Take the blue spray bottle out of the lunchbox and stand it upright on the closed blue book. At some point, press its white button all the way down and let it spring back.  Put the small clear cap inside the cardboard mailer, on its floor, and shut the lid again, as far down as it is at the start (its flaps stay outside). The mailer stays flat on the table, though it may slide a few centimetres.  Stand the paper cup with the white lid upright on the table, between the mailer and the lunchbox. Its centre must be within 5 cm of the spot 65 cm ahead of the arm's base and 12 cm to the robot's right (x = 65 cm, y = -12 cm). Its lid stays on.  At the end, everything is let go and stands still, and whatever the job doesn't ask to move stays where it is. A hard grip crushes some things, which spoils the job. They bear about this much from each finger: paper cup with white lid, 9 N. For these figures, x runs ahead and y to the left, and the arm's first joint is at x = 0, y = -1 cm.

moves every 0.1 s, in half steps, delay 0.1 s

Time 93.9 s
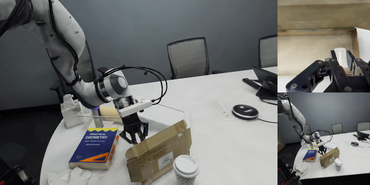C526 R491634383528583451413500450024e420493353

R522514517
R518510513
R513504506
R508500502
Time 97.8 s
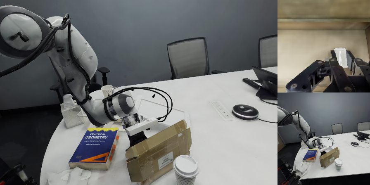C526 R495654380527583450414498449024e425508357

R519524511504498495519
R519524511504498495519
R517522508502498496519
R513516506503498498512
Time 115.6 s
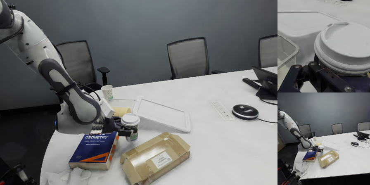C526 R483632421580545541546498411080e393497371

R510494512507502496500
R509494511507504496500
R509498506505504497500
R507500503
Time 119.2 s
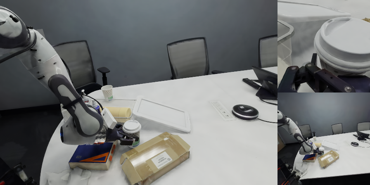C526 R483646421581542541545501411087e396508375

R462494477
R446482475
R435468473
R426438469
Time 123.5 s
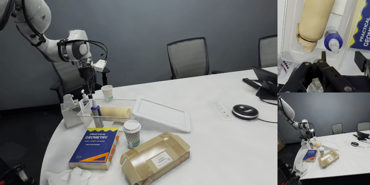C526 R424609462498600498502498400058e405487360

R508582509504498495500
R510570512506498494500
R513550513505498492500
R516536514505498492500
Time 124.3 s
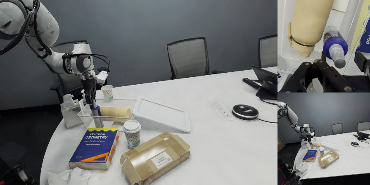C526 R423622462496600498502498400058e407494364

R515504509504498491500
R514506507504498491500
R510506505503498493500
R505504504
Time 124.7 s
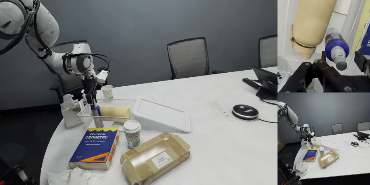C526 R425622463499600499503499400058e406494364

R503502501
hold
hold
hold
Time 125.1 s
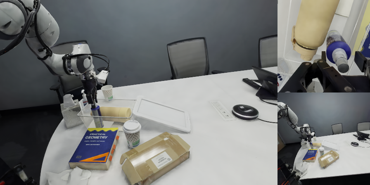C526 R425623463500600500503500400058e406494364

hold
R499500498500500500460
R499500498500500500460
R499500498500500500460
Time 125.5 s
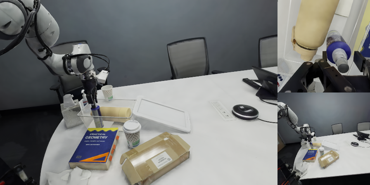C526 R425623463500600500503500400045e406494364

R499500498500500500460
R499500498500500500465
R499500498500500500473
R499500498500500500473
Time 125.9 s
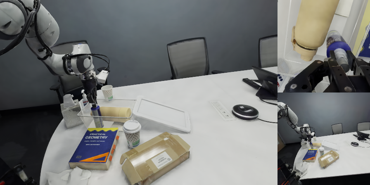C526 R425623463500600500503500400027e406494364

R499500498500500500473
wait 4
R499470498
R499442498
R499392498
R497346495
R494314490
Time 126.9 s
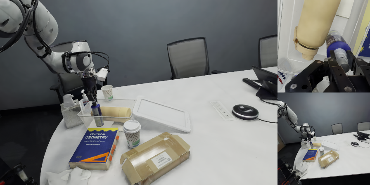C526 R426615465502600501503501400027e405490362

R491300482
R493314455
R493336426497500507490
R496382393495498508490
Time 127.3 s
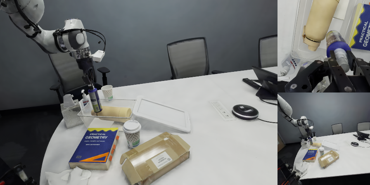C526 R427590464504600502501502400027e401478354

R498418371495496508490
R499474354495496508490
R498516345497496507490
R500548344500496507490
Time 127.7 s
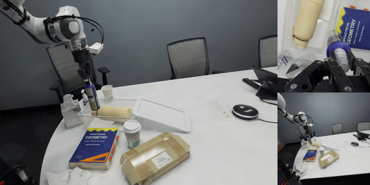C526 R430584447503600499501499400027e399468344

R500564344502494506490
R501566350503496505490
R504564357505496504490
R504560391505496504490
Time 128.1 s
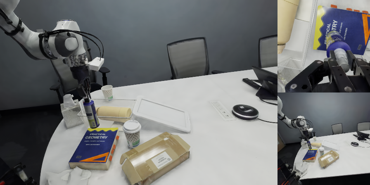C526 R431599425502600498501498400027e398464337

R503558422504496502490
R501542461504496502490
R502532489504494500490
R504514507504494500490
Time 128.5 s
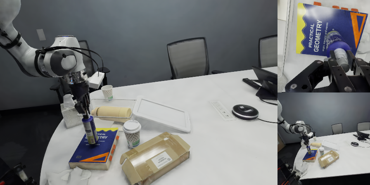C526 R430609413500600499500499400027e399463335

R506504513503494501490
R507496515
R510490515
R510490515
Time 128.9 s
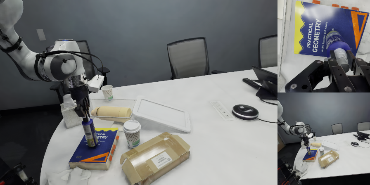C526 R430610413500600499501499400027e400464335

R510490515
R510490515
R508492512
R504494507
hold
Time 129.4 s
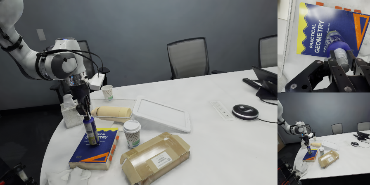C526 R431609415501600500503500400027e400464335

hold
R498502497
R498502497
R498502497
hold
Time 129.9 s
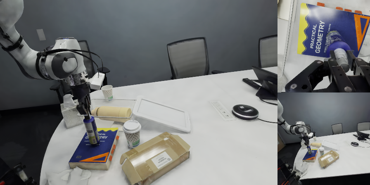C526 R431609415501600500503500400027e400464335

hold
hold
hold
hold
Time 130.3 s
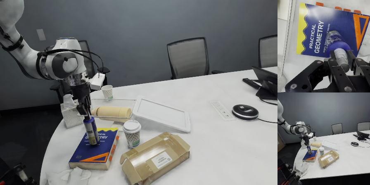C526 R431609415500600500503500400027e400464335

hold
R498504501
R498508501
R498510501
R498514501
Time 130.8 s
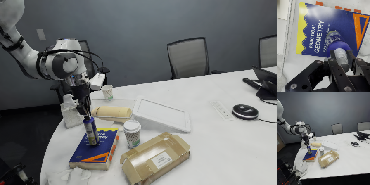C526 R431610415500600499503499400027e401464336

R501514502
R502514503
R503514505
R505516504
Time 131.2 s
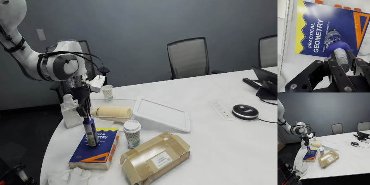C526 R430612414499600499503499400027e402465336

R505516504
R505518504
R505522504
R507526503
R500500500500500500490
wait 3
R499500498500500500521
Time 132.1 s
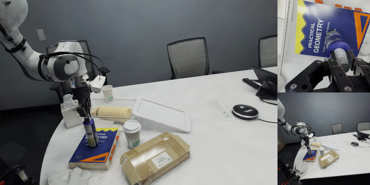C526 R430612415498600499503499400027e402465337

R499500498500500500521
R499500498500500500521
R499502498500500500513
hold
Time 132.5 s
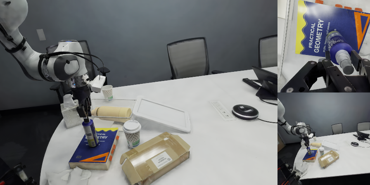C526 R430612415498600499503499400048e402465337

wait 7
R499478498
R501452497
R501428497501500497500
R502410499
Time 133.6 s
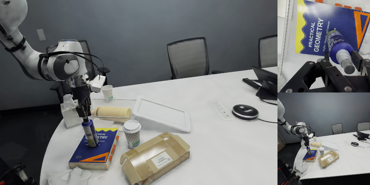C526 R430610415498600499503499400048e401464335

R501414497
R500426496502500496500
R500452493
R498472489
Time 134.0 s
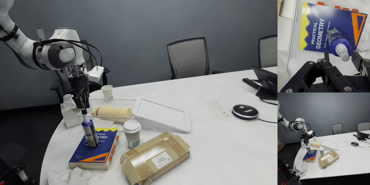C526 R431599416499600500503500400048e397461332

R497484488
R498490489
R497488492
R497488492
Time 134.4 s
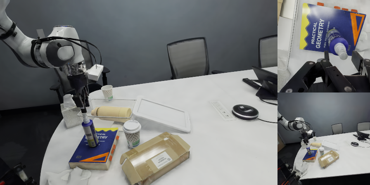C526 R431599415499600499503499400048e396460330

R498488494
R498490494
R500494496
hold
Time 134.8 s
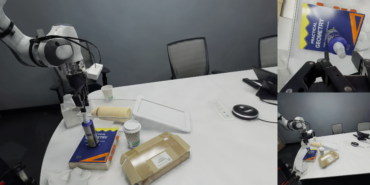C526 R431597415500600500503500400048e395459330

hold
hold
hold
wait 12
R499502503500500500460
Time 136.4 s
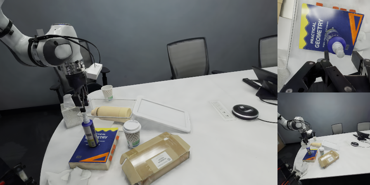C526 R430597414500600500503500400048e394459329

R499502503500500500460
R500500504500500500460
R500500504500500500465
R502500503500500500475
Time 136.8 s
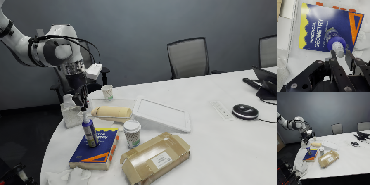C526 R430597414500600500503500400015e394459329

R502500503500500500485
R501500502500500500495
hold
hold
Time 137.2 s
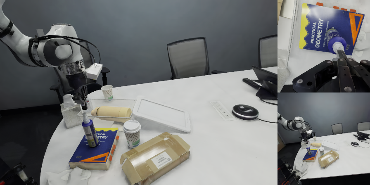C526 R430598414500600500503500400000e395459330

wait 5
R497512495
R494522490
R492534488
R494542487
R497548488
R501550490
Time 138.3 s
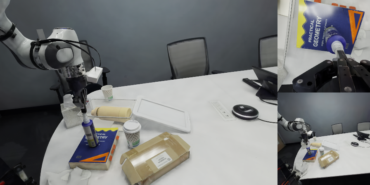C526 R429602413497600498503498400000e396460331

R502552489504500495500
R499558487
R498552485
R494550483
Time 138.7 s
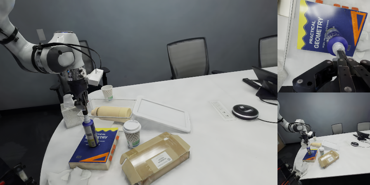C526 R430604414499600500504500400000e398461332

R493550481
R491548482
R490548480
R492548479
R492548479
R492548479
R493522485
R495494489
R495448489499502498540
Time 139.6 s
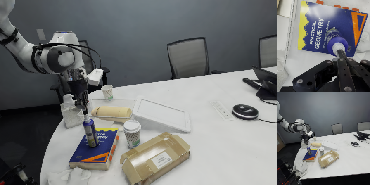C526 R430603414499600500504500400000e397460331

R494402487499502498540
R488366474499502498540
R483348459501500497540
R480356451500500496540
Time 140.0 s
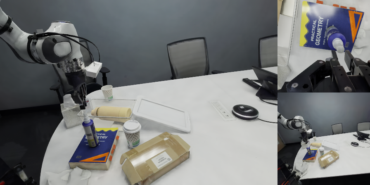C526 R429590414498600499503500400031e390457326

R480372446501500494540
R482408450501500494540
R485436455501500497538
R489466464501500497528
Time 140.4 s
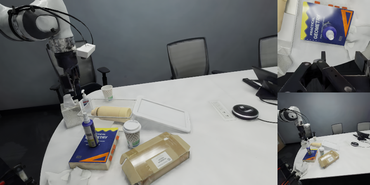C526 R427573410499600499503499400068e380452317

R492486472501500497519
R495496477502500499510
R495498482
R496498483
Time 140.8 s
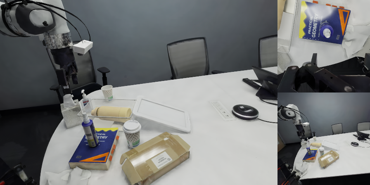C526 R426571409499600499504499400087e377451314

R499496484
R500496486
R502496489
R503496493
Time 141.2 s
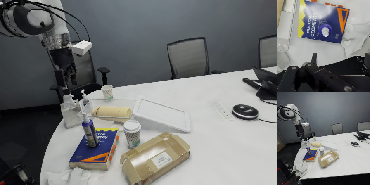C526 R426571407499600499504499400087e376451313

hold
R502500503
R503502505
R503504508
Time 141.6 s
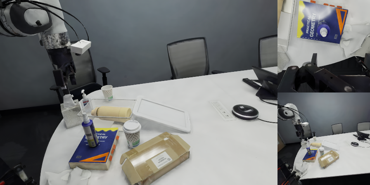C526 R426570406500600500503500400087e375451312

R502504506
R502504506
R500504504
R500504504
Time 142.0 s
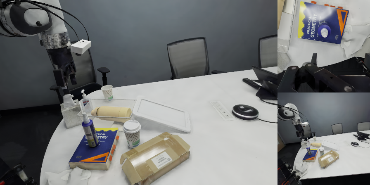C526 R426571406500600500503500400087e375451312

R499504503
R499504503
R499504503
R499502503
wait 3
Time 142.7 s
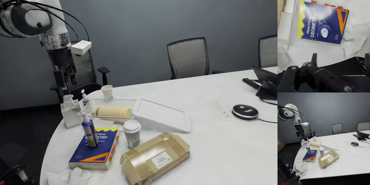C526 R426571406500600500503500400087e376451313

R500498504
hold
hold
hold
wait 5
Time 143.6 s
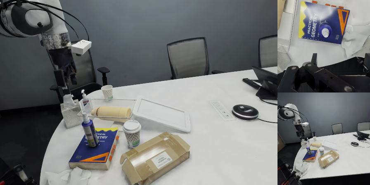C526 R426571407500600500503500400087e376451313

hold
hold
hold
hold
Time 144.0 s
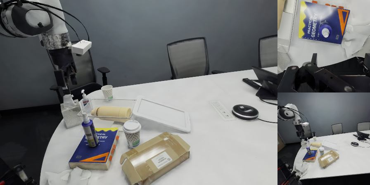C526 R426571407499600500503500400087e376451313

done
